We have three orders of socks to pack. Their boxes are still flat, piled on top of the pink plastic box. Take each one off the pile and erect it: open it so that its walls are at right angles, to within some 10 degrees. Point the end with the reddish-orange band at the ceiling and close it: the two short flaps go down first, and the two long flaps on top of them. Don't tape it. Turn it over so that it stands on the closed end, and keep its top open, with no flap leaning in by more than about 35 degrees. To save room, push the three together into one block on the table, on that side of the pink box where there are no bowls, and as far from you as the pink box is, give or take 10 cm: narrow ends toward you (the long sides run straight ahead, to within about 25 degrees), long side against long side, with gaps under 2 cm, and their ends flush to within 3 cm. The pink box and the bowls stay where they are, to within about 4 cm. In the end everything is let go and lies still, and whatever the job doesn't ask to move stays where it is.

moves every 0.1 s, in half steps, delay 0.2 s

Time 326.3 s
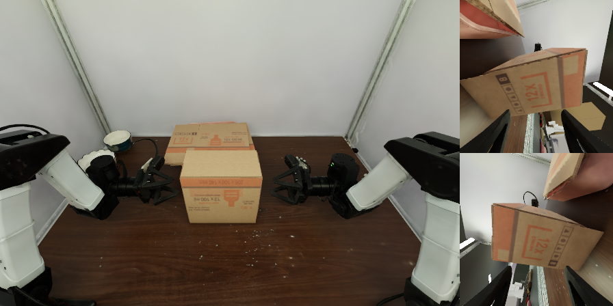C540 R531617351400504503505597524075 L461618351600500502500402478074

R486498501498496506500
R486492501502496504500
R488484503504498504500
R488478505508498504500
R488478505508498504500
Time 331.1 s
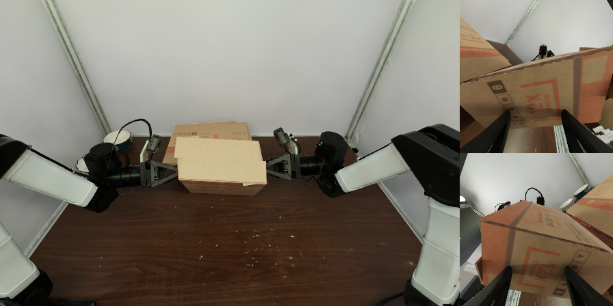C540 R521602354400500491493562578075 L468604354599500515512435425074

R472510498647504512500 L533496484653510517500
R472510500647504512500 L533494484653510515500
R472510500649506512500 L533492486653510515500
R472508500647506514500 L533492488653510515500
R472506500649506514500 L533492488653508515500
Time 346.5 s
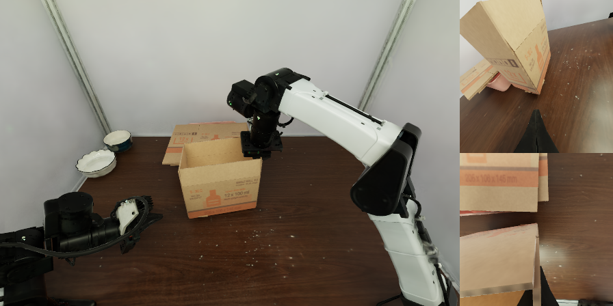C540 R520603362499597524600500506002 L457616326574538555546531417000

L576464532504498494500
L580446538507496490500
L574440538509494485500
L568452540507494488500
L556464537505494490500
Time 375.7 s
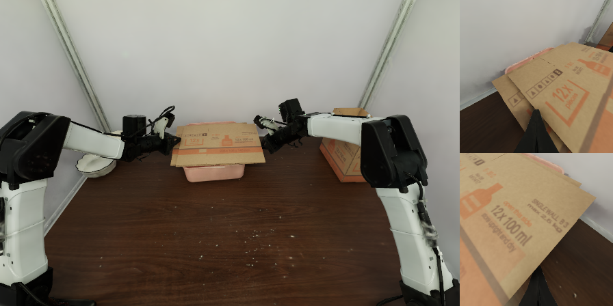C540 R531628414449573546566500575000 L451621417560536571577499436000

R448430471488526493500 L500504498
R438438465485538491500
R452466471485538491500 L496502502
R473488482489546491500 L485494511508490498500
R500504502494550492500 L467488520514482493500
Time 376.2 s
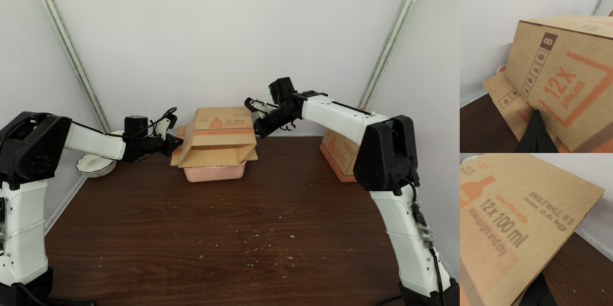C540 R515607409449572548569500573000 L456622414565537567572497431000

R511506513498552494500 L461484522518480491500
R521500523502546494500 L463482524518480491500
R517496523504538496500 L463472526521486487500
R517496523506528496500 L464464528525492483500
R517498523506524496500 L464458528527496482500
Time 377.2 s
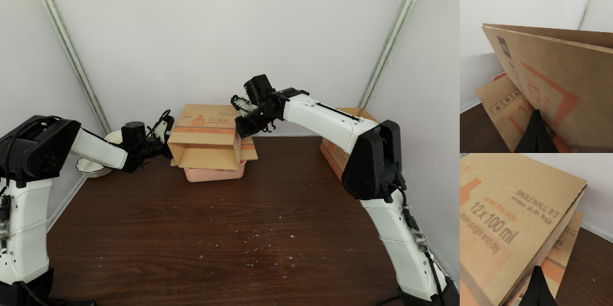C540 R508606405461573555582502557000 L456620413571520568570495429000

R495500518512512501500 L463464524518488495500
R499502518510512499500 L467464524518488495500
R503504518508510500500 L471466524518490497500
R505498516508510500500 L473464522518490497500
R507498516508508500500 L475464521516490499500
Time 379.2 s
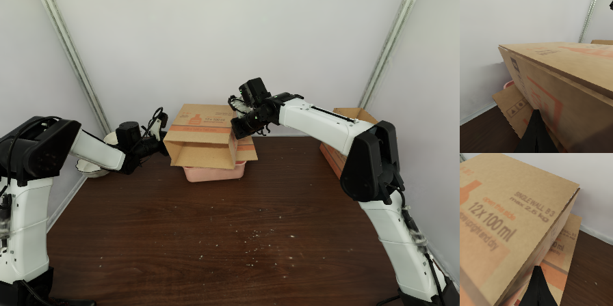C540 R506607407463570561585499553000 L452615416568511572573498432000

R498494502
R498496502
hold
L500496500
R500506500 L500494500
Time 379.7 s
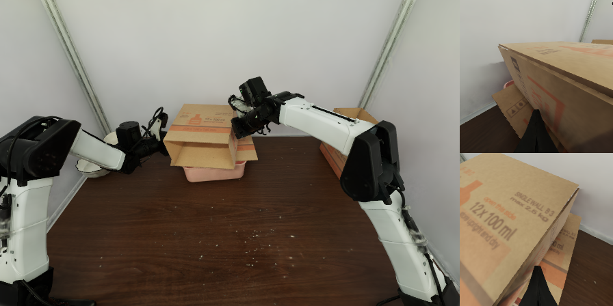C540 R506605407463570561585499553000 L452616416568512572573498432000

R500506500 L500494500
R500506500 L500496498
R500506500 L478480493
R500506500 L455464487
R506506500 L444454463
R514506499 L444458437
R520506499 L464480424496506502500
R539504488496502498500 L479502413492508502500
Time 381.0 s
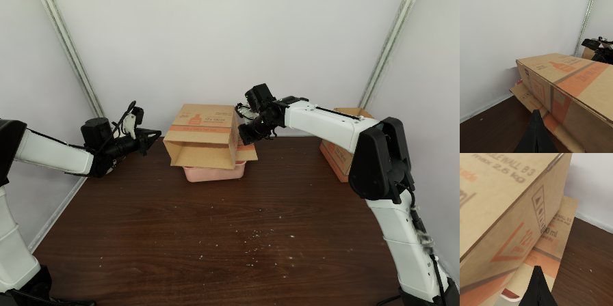C540 R514611404468576557587498550000 L438603400566511575575499434000

R516468429515484511500 L501532444493460488500
R506452434523480517500 L503522446495452484500
R499438444529478522500 L497510452499446482500
R493434444531478524500 L486506457501442480500
R491436440531476524500 L478508457499438480500
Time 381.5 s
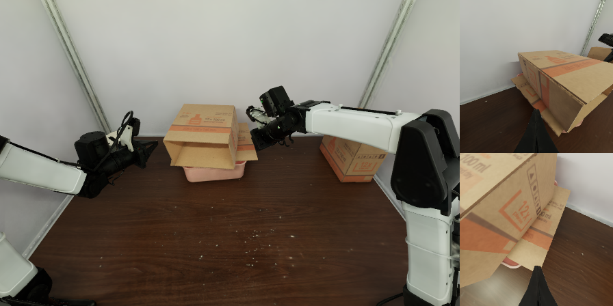C540 R523609392465573558585499553000 L439605388552511585585495448000

R491442438529476522500 L475510455499436478500
R488446435529474522500 L471510454499436478500
R486446433527474522500 L469512452499434478500
R487454441525476521500 L486518467497448484540
R487460451521478517500 L503520482499464488540
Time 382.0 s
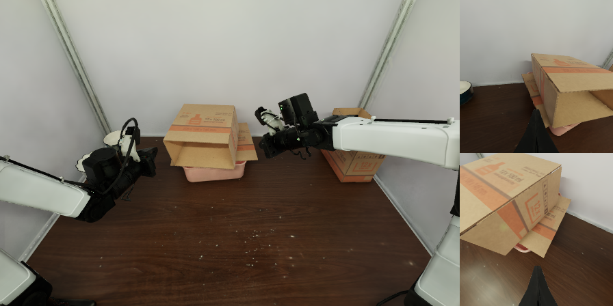C540 R525604382454563563580500559000 L441605380527508596596487474000

R486468461519480515500 L512524493500476494540
R486478471513484511500 L510524501498484496512
R488482473511486509500 L516522503498490496507
R489482475511486509500 L520516501500494496500
R490484472511486509500 L526522501
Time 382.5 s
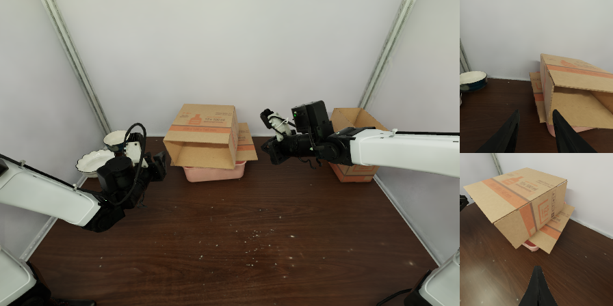C540 R526601376445554564576500565000 L443606377511507599598484491049

R492482472510488507500 L528526498
R493482476508488508500 L524524499
R493482476508488508500 L524520499
R493484476508488508500 L524520501
R495488476506490506500 L522522499
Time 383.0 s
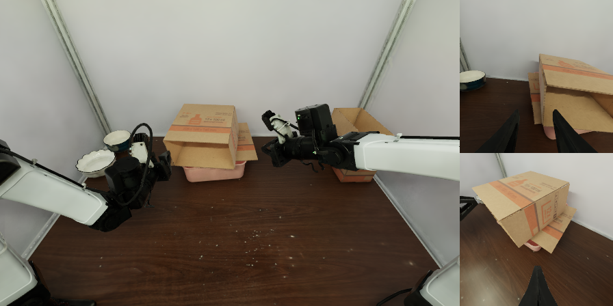C540 R526600374442551563574500567000 L446606377509506599598483492049

R495488480506490506500 L516522499
R495486484506492506500 L510522497
R493488484506492506500 L508520498
R495490484506492504500 L508520498
R495490484504492504500 L510520497
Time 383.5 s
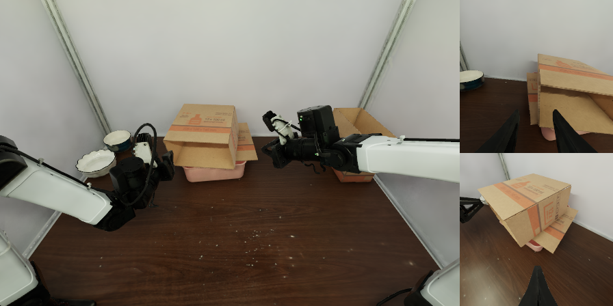C540 R525600373441550563573500568000 L448606377509506599598483493049

R495488488504494504500 L508518498
R494490492504496504500 L506512498
R496496496
R498504498
R498504498
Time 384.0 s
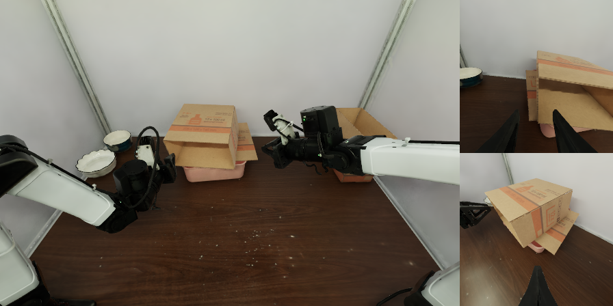C540 R525598371438547563571500570000 L449609377509507599598482493049

hold
hold
hold
hold
hold
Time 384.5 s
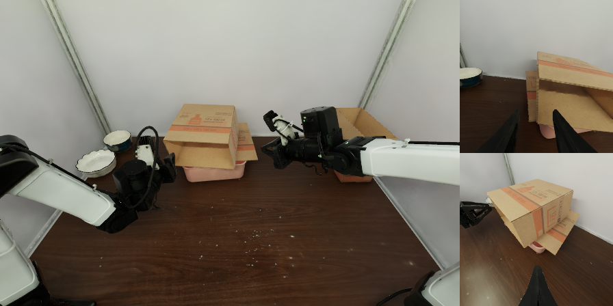C540 R525598371437547563571500571000 L449609377509506599598482493049

hold
L499496520510500505500
L498488540521498511500
L499486560531496508471
L498472572536496506471
L498460576538496500480
L502456574536498498500
L504456566530500498489
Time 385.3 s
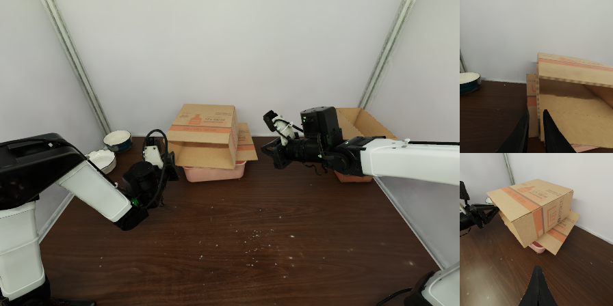C540 R525598371437547562571500571000 L450612385506498600599486494022

L503466560524502501489
L501474546516504503493
L500482536512504503500
L499488522508504504491
L501490514506504504491
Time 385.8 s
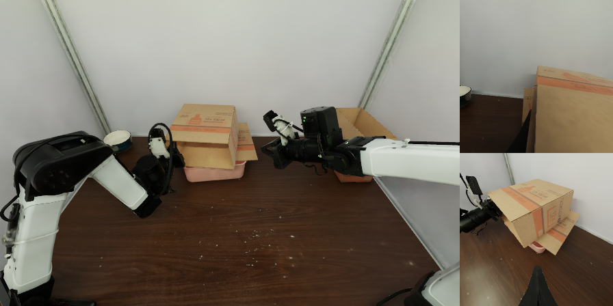C540 R525598371437547562571500571000 L451608397503484599599484494010

L500492508504504506500
L496492506502502506500
L498492506502502506500
L498492506
L498444498
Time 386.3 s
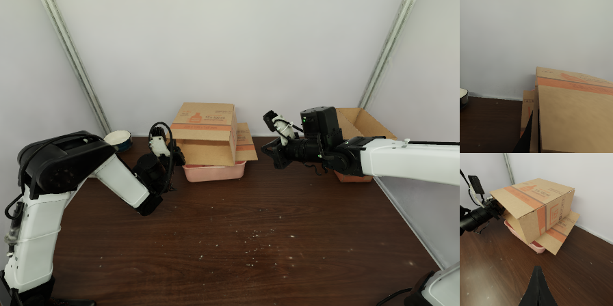C540 R525598371437547562571500571000 L451607399504482598599485493002

L497398488
L497400488
L495418486
L494468492
L498510498494500502499
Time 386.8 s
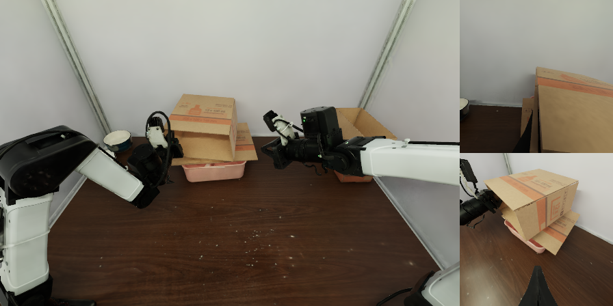C540 R525598371437547562571500571000 L450596398505480598599486492002

L498510498
L498504496
L498502496
L498500496
L496498496
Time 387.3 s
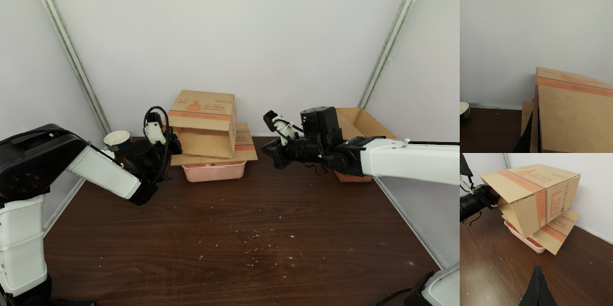C540 R525598371437547562571500571000 L450595398505481598599487492002

L498496496
L498494496
L498490498
L498490498
L498490498
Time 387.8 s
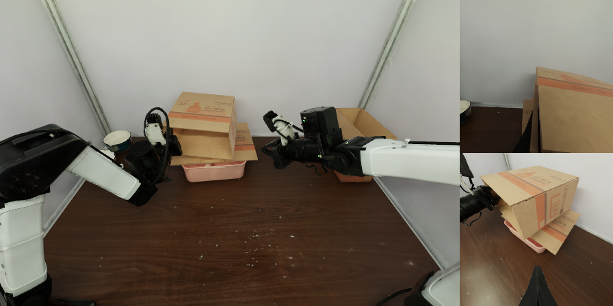C540 R525598371437547562571500571000 L450596398505482598599488492002

L498490498
L498494498
hold
hold
hold
hold
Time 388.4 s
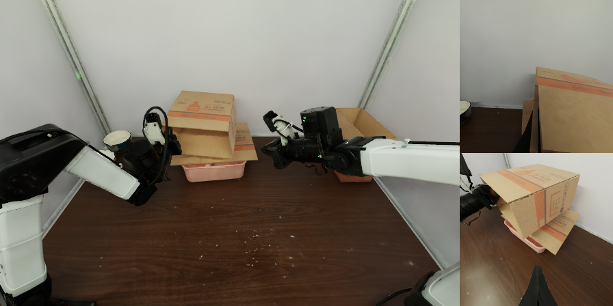C540 R525598371437547562571500571000 L450595398505481598599487492002

hold
R523500489 L519488481
R549498477 L538476460500498498499
R572498468 L557466443498496496499
R561482473 L549470451
R559472473506496504500 L543476451494494500499
R556478467504494502500 L535484454490490503499
R572490460500494500500 L543482445486488505499
R558490469 L541486454488492505499
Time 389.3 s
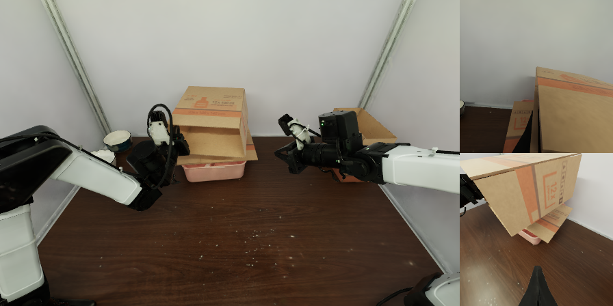C540 R535599366439548563572500569000 L459588389505479598598482491002

R556488467502494502500 L539484452486492505499
R554494461500492502500 L533482452484490507499
R568500454498492502500 L541476442482490505499
R554496463500494502500 L539474452486494505499
R516496459506484500500 L529476446484494503499
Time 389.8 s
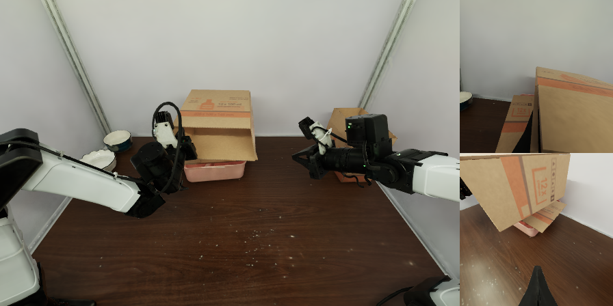C540 R547598361439548564572500569000 L466584378502485599598481495002

R481504451510476495500 L517486441480492505499
R467512442512470493500 L516490425474492505499
R471504452510474495500 L517492441480494505499
R473498453514474495500 L507494440474494505499
R471496452518472495500 L498500438467492510499
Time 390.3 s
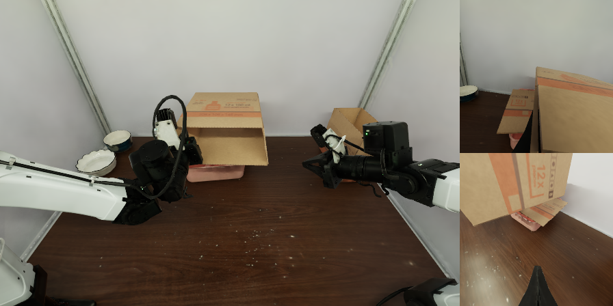C540 R551599354436547561568496574000 L471578365502493600598479496002

R467502444518470495500 L496502426463494512499
R458502432522464493500 L491492416455496511499
R454498428526462493500 L483500417449494513499
R450498423530458492500 L478512427439494519499
R451498421532456492500 L474518429433494524499
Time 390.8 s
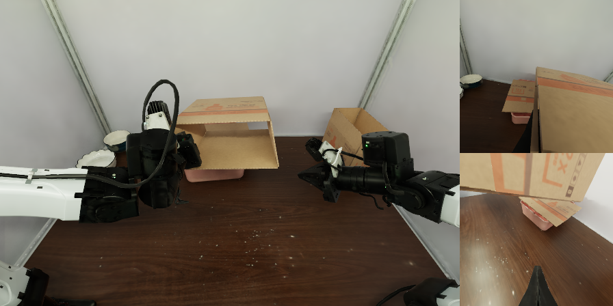C540 R545601344429546553553486584000 L473570351504511599596473499002

R467494448526468495500 L473516441427496524499
R480490473518480499500 L475522453421498526499
R492488492512490501500 L474538465417500529499
R494490496508494504500 L470552474415500529499
R494490496506494504500 L467568486418500531499
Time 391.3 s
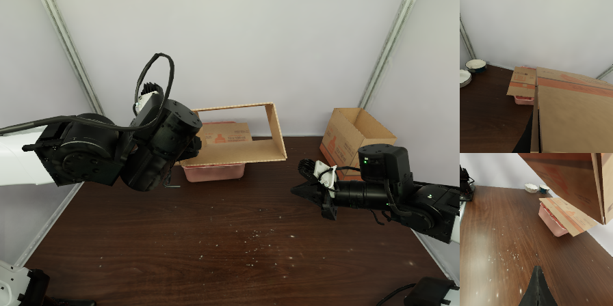C540 R539602334423545545537475589000 L474565346506534594596472504002

R494490496506496504500 L464582494422500530499
R494490496504496504500 L474586495426502530499
R496492496 L484582497429504526499
R498494496 L488578503433504520499
L488578505433506518499
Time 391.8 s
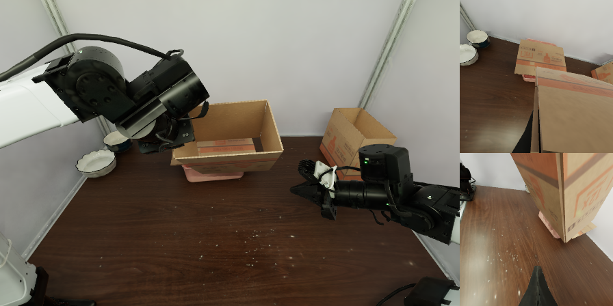C540 R539601334421543545536472589000 L472571347503572569597481515002

L488580507439508515499
L490578507445510513499
L492572500455510513499
L494560498463510510499
L500550496468510508499
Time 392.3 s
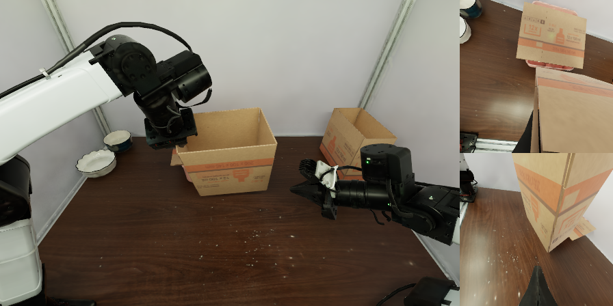C540 R539600334421542544535472589000 L470581352502589546596486522002

L498544498474510507499
L496540500476508509499
L494540500478508509499
L494540502481508511499
L494540500481508511499
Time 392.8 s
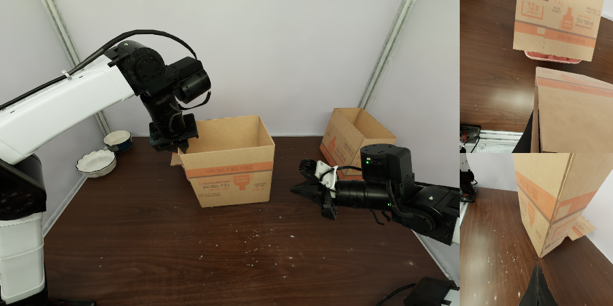C540 R538600334421542544535472589000 L471586354505594534597487522002

L494538500483508511499
L496534498485506511499
L494526496487506511499
L494522494489506511499
L494520494491506513499
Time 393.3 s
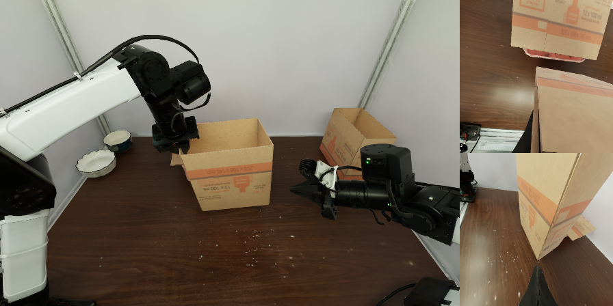C540 R538600334421542544535472589000 L471589355506596529597487523002

L492522492491506513499
L492522492491506513499
L490520495493506512499
L492514494494504508499
L494504496496502504499
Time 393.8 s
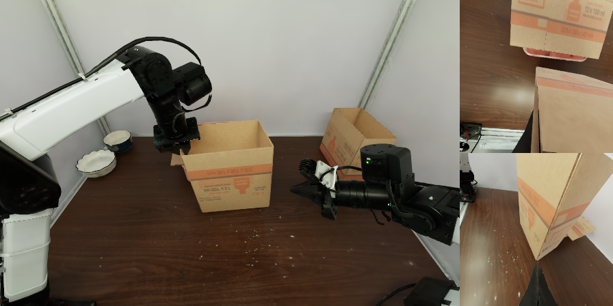C540 R538600334421542544535472589000 L471591355505596526597489522002

L496498498
L498496500
hold
hold
hold
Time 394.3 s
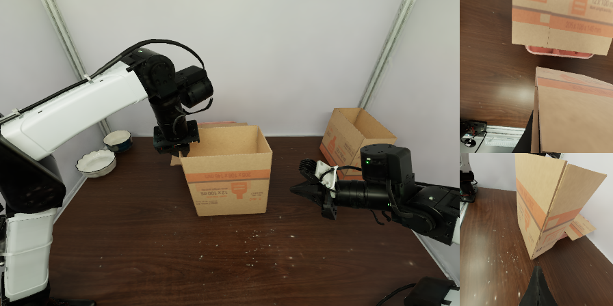C540 R538600334421542544535472589000 L470592354502597524598493520002

hold
R472492500
R444484497
R418474497
R439456511506506506500
R438442536511512509500
R433438550513514513500
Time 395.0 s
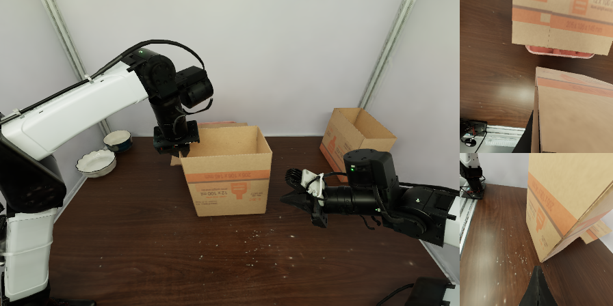C540 R530604329421548537529475593000 L470592354502597524598493520002

R413440555513512513500
R426444546511510513500
R458442536513510515500 L500500498500510500499
R482438531513510517500 L500500498498522502499
R487440527513508515500 L500502498496530502499
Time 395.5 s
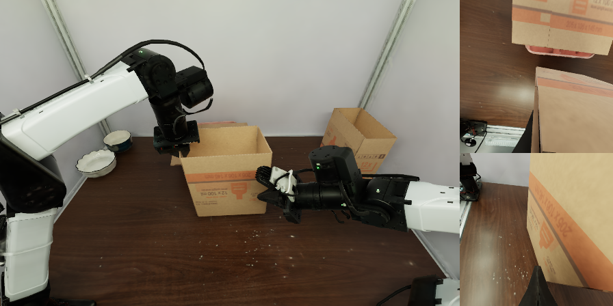C540 R518605332422550538529475592000 L470592354502597524598493520002

R487442523511506515500 L500502498496536502499
R489446521511506513500 L500506500496528502499
R489450519509504514500 L502512502496520504499
R518464497507504510500 L502516502496512504499
R547482473504502504500 L502522500494508504499
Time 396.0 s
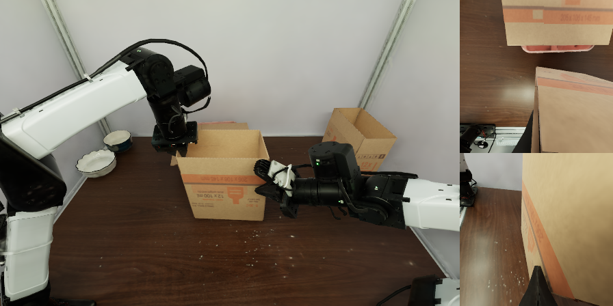C540 R517601335422546542533473591000 L470592355504598521600494507002

R558494465 L502520500494506504499
R569518478484500495500 L502516498496504504499
R570544504465498486500 L502514498496504504499
R573558522451494481500 L500512498
R569542514445488483500 L498510498
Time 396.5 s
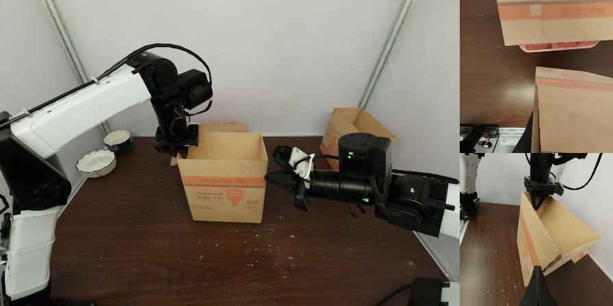C540 R523589333419535547538470588000 L470595355503598519600496504002

R558520505445482491500 L500508498
R556518495446478493500 L500510496496502502499
R538526498456470493500 L498512496
R520530499465464492500 L498512496
R506528498476462495500 L498512496
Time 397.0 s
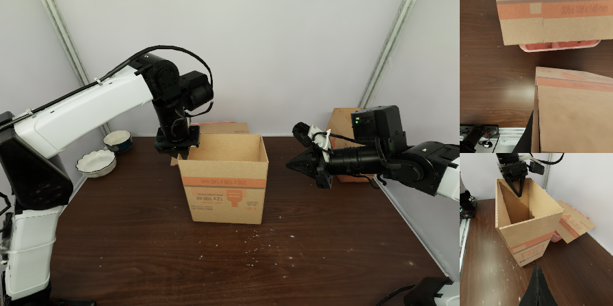C540 R537589345422548540541489591000 L470595355503598519600496504002

R499524484482468497500 L498512496
R501516482486472501500 L498512496
R501510484488474501500 L498512496
R502510492488476501500 L498512496
R504514494486478501500 L498510498
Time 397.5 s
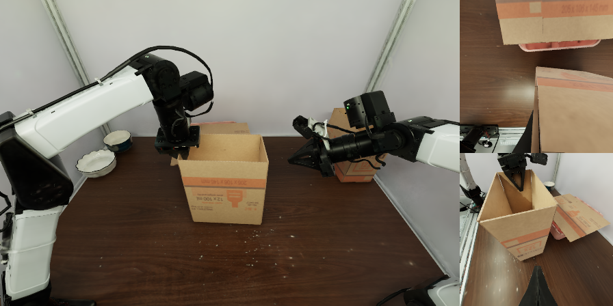C540 R539590350420553527529496596000 L470596355503598518600497504002

R503516488486480501500 L500504498
R503514486486480501500 L502500500
R503510488486482503500
R501510486486482503500 L500498500
R501512480486486503500
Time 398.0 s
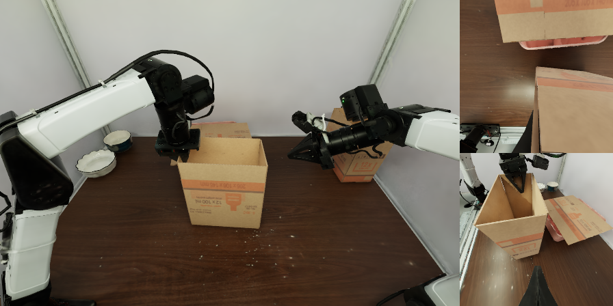C540 R539589354419554521522495598000 L470597355501599517600498503002

R501514474486488503500
R500514472486490503500 L500494500
R500512472486490503500 L500494500
R500512472486490503500 L500494500
R501512476486492503500 L500494500
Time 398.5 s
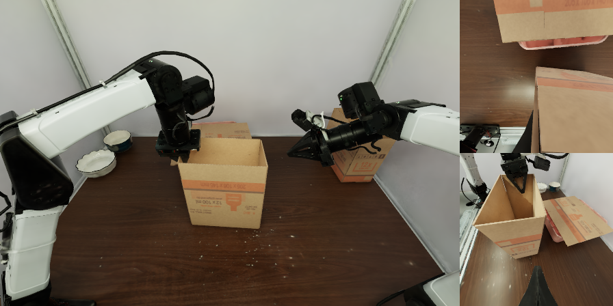C540 R539589355418554519519495598000 L470598355501599516600498503002

R501510484490496503500 L500496500
R501506490492498502500 L500496500
R502504494 L500496500
R502506498 L500496500
R500504500 L500496500
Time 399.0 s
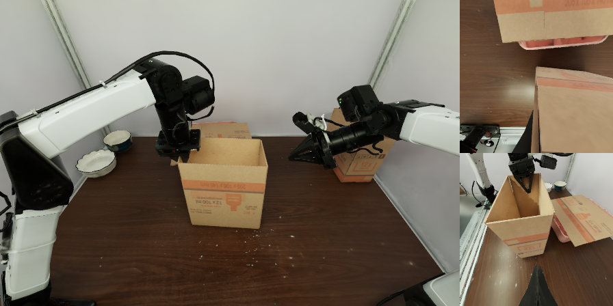C540 R539590352417554513516501599000 L470598355501599516600498503002

R500506500 L500496500
R500506500 L500496500
R500506500 L500496500
R500506500 L500496500
R500506500 L500496500
R500506500 L500496500
R500504500 L500496500
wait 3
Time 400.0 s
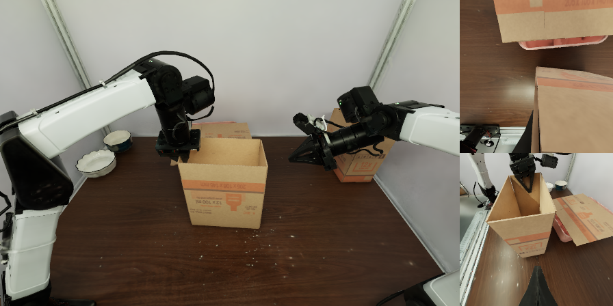C540 R539591351416554512515502599000 L470598355501599516600498503002

hold
hold
hold
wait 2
L500498500500500502540
L500498500500500502540
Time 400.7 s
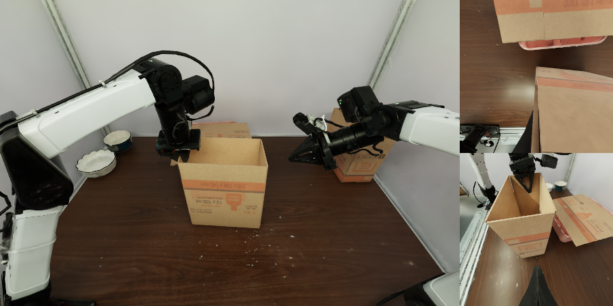C540 R539590351416553512515502599000 L470598355502599517600498503002

L500500500500500502535
L494510498498500504506
L494514496496500506500
L494514496496500504500
L494512496
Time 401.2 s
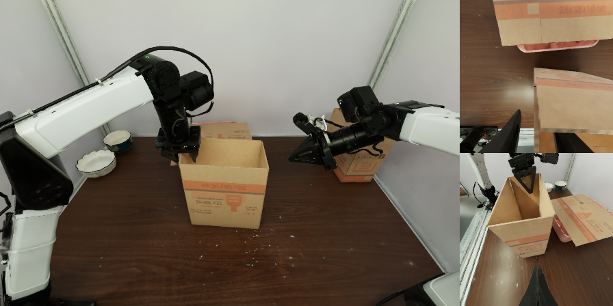C540 R539590351416553512516502599000 L471596356504598519600496503045

L494512498
L498466500514500499515
L500424502530500494515
L498406504538500494510
L502394504542502494500
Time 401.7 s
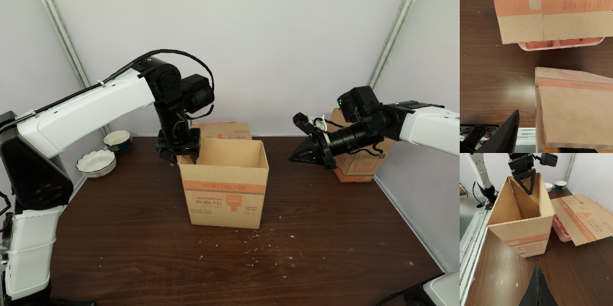C540 R539591352417554512516502599000 L470597355502598518600498503054

L502402502540500494500
L500418506538498498500
L498418506542498500500
L500404508552496499500
L472414508542508500500
